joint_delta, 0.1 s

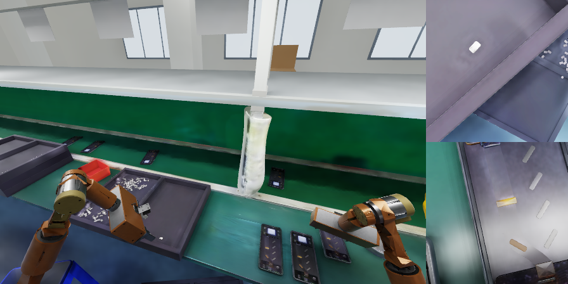R joints 135 -78 -84 -117 -2 122 38, 591 -413 72, 43 -26 -87, -52 -86 0, 84. L joints 32 87 -73 -116 -37 120 -1, 577 228 138, 22 -35 -91, -86 -52 0, 84. Base. Camera 201 2 660, 88 0 -48, 0 -100 -2

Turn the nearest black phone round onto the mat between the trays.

R500500500500500500500501 B500500511
